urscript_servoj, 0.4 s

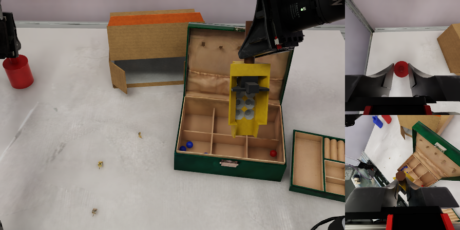R joints 11 82 84 -52 -39 -7, 305 -138 270, 37 72 -59, 63 -66 -41, 18. L joints 12 106 63 18 15 7, 511 396 122, 92 -2 -39, -3 -100 0, 39. Camera -246 -5 699, 67 0 -74, 1 -100 1
servoj([0.1879, 1.4300, 1.4696, -0.9131, -0.6836, -0.1146]) # right
rq_move(200) # right
servoj([0.2139, 1.8527, 1.1058, 0.3219, 0.2542, 0.1187]) # left
rq_move(133) # left

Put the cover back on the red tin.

servoj([0.3711, 1.5202, 1.5366, -0.7707, -0.5462, 0.1964]) # right
rq_move(240) # right
rq_move(130) # left
